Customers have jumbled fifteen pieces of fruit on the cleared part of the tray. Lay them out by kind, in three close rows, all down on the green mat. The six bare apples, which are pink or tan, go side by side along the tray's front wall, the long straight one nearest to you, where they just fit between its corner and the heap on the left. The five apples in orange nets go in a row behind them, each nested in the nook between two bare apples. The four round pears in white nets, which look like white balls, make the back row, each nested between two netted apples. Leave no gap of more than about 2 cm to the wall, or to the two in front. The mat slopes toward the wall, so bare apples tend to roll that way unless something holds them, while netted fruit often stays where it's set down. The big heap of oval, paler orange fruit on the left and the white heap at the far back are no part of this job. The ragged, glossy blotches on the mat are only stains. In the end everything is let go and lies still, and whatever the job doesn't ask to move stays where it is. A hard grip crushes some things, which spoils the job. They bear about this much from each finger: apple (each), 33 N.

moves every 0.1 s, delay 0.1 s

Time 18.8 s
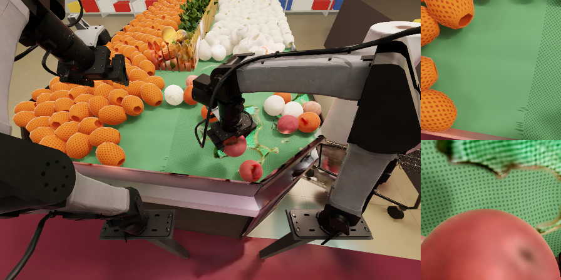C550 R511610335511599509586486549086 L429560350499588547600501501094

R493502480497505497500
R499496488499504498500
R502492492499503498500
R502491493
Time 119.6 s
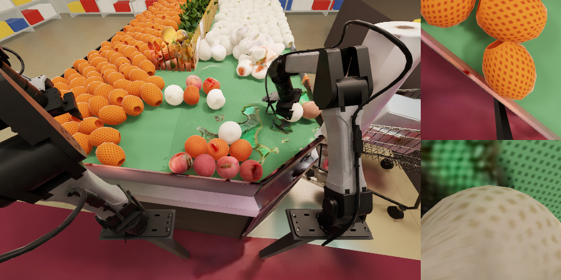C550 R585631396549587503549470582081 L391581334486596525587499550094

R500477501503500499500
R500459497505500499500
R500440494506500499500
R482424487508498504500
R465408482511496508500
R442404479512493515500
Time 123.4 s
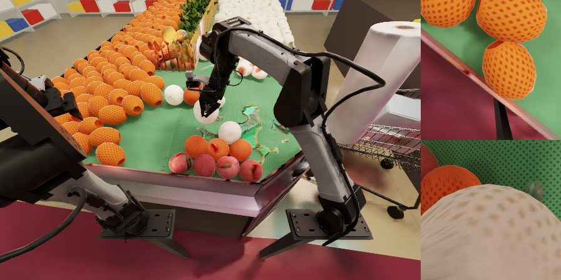C550 R490599364463591482516526595081 L391581334486596525587499550094

R501502501
R501504501
R501504501
R501504501
R501504501
R501503501
R501504500
R501503500
R502513500
R503523498
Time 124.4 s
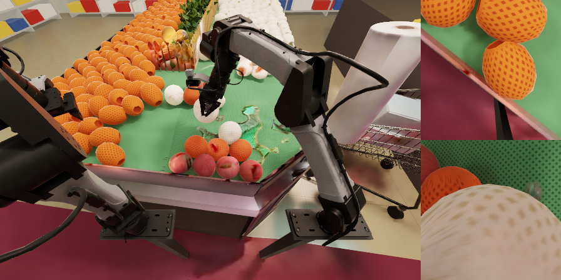C550 R490599364463591482516526595081 L391581334486596525587499550094

R502535498500499499500
R499538503503499501500
R495534507506499503500
R494529509507499504500
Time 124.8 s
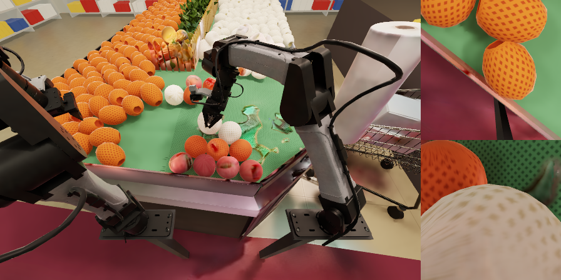C550 R493612361467591476518531593081 L391581334486596525587499550094

R493520510507499504500
R493515510507499504500
R495511508506499503500
R497511505504499502500
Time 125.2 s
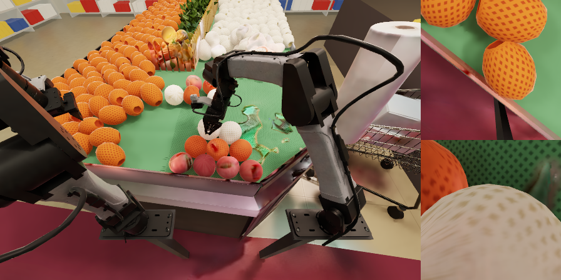C550 R492620362465591479517529594081 L391581334486596525587499550094

R498508504504499501500
R498508503503499501500
R498509503503499501500
R498509503
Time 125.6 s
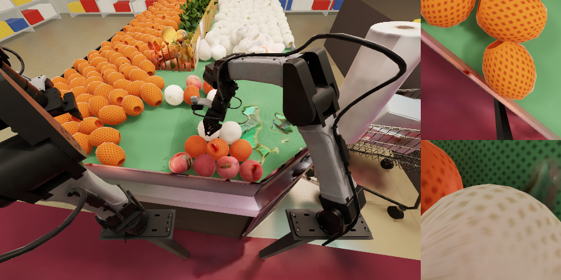C550 R492621362464591480517528595081 L391581334486596525587499550094

R498509503502499500514
R498510503502499500514
R499510503502499499509
R501510501
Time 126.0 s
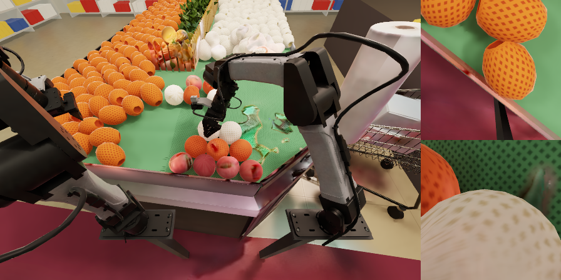C550 R491621363463591482517526595093 L391581334486596525587499550094

R502509499
R503509498
R502507499
R503506500
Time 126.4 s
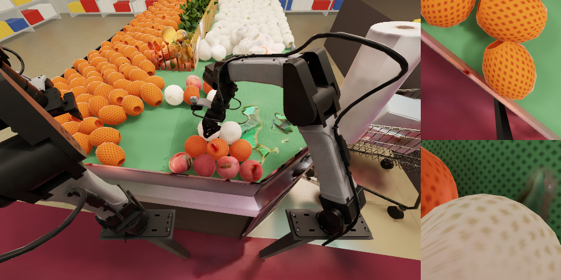C550 R491622363463591482516526595093 L391581334486596525587499550094

R502505501
R502504501
R502504500
R501504500
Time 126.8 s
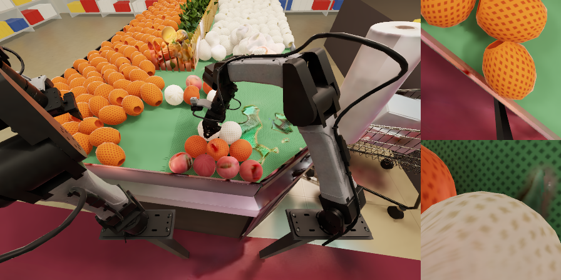C550 R491623363464591483516525596093 L391581334486596525587499550094

R501504500
R501503499
R500503499
R500503499
R500503499
R500503500
R500503500
R500503500
hold
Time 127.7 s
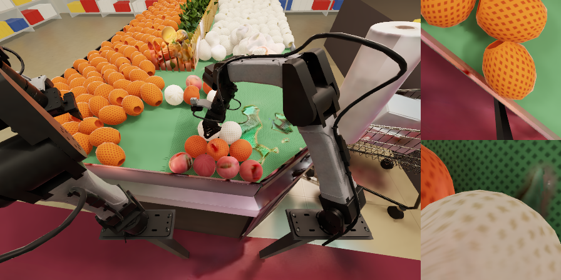C550 R491623363464592482516525596093 L391581334486596525587499550094

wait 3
R501490502500501501500
R502480504501501502500
R507462507502503502500
R514444509503505502500
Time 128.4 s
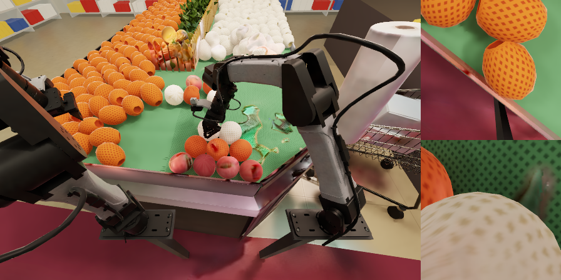C550 R491622363464592483516524596093 L391581334486596525587499550094

R536436513509515499500
R559432518515525496500
R579438522521536493500
R584448528527543492500
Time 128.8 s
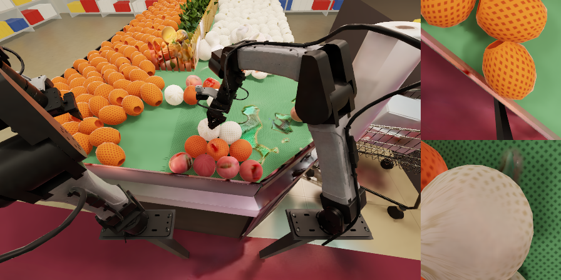C550 R500610366465593493527517595093 L391581334486596525587499550094

R579466531530547491500
R574478535532549491500
R570484538534550491500
R570483540536551492500
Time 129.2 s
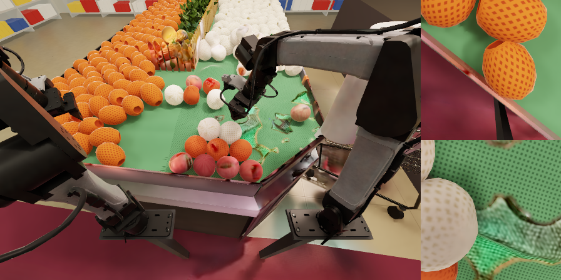C550 R524604370481595525563492578093 L391581334486596525587499550094

R571481541538553493500
R571479540539553494500
R572480539540554494500
R574480536541554494500
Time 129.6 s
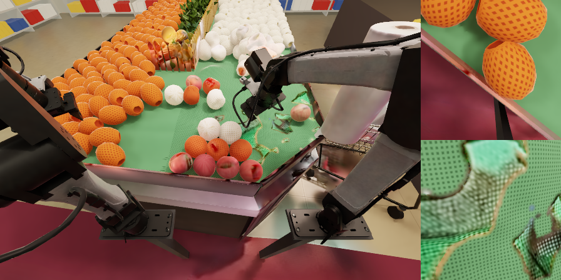C550 R542608377511586551586466539093 L391581334486596525587499550094

R576483533541554494500
R577488531541554493500
R579499528539553491500
R580507524537552490500
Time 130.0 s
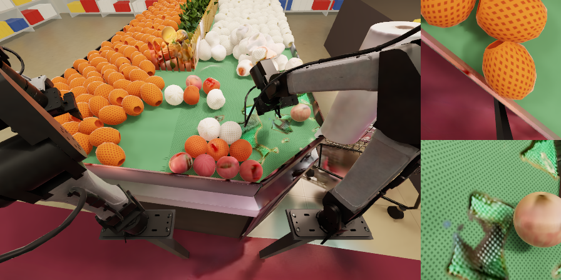C550 R562610386545566561588454485093 L391581334486596525587499550094

R574507519534546491500
R567504516532540491500
R549494514528530493500
R534486515525522495500
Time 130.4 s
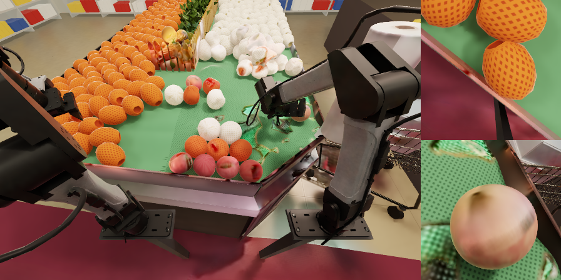C550 R582621390573549547568452444093 L391581334486596525587499550094

R521479511520514496500
R514478508516510497500
R511480505513508497500
R510482504511507497500
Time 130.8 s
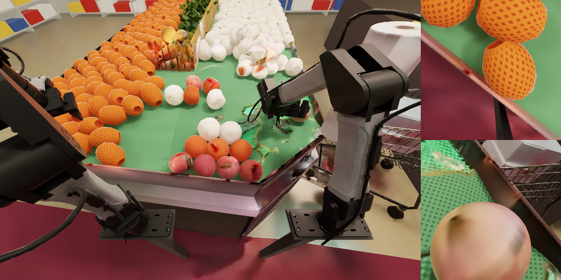C550 R586621392579543544561458433093 L391581334486596525587499550094

R510483504510506497500
R510483504509506498500
R508486504507505498500
R506489503505503499500
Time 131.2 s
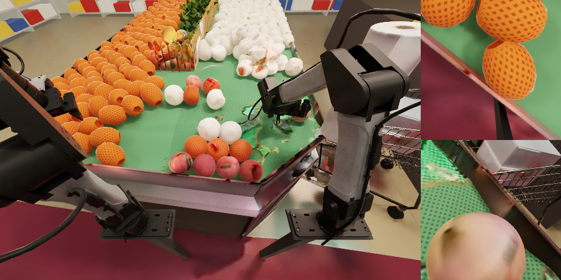C550 R588619393581539544558461428093 L391581334486596525587499550094

R503494500503502499500
R501498499
hold
hold
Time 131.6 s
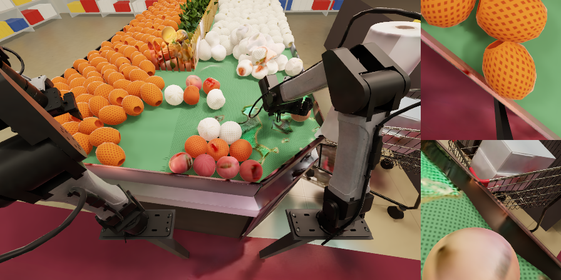C550 R589617394583536543555463425093 L391581334486596525587499550094

hold
R496496496498498502500
R493491493497496503500
R483479484493490510500
R474467476490483516500
R464457466484474525500
R455457460478466530500
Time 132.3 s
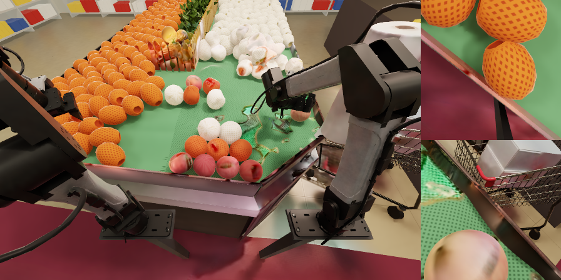C550 R587608391576543548563469429093 L391581334486596525587499550094

R450466456471460533500
R447474452467457533500
R446478454469459531500
R448478453472463528500
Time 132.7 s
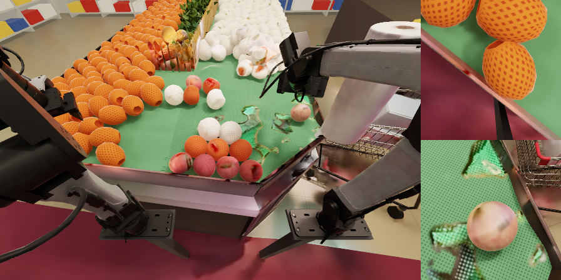C550 R575590383542569559589484457093 L391581334486596525587499550094

R456491458477471521500
R463500465482478516500
R475507472487485510500
R482504479491489507500
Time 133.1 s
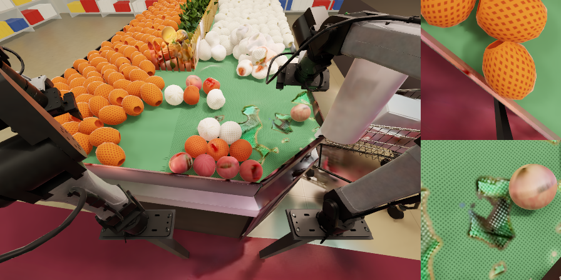C550 R566586375515584552598495479093 L391581334486596525587499550094

R486499485495491505500
R488497488496493505500
R489496490497493504500
R490495491498494504500
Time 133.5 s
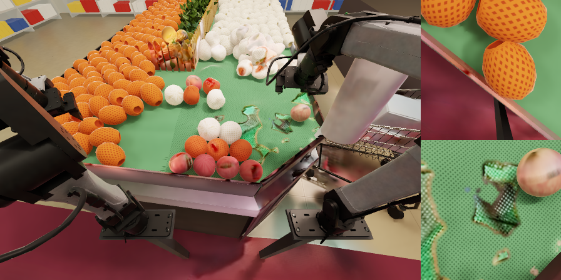C550 R564587373512587548598497482093 L391581334486596525587499550094

R491494493499495503500
R494494495500497503500
R496495498
R498499499
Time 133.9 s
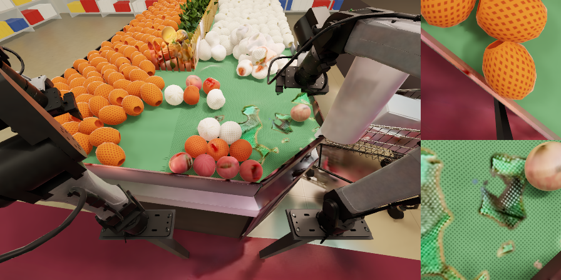C550 R563586371507588547599499486093 L391581334486596525587499550094

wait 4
R504506503501501498500
R507511506502503497500
R517524515507509492500
R528538523511515487500
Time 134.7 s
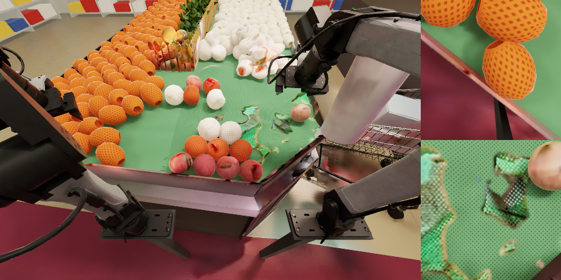C550 R562587371507588547599499486093 L391581334486596525587499550094

R539549533518524480500
R546551543526531475500
R545548548528532474500
R542545546528529476500
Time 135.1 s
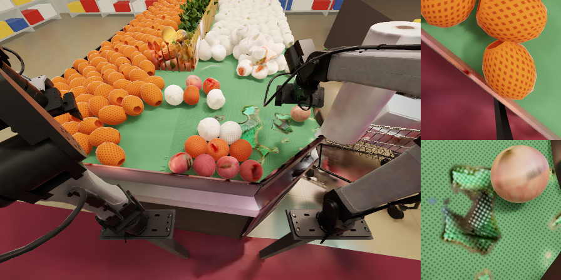C550 R572603376531580552594483469093 L391581334486596525587499550094

R533526538525523483500
R526512528521517488500
R519501518517512493500
R514502509511509495500
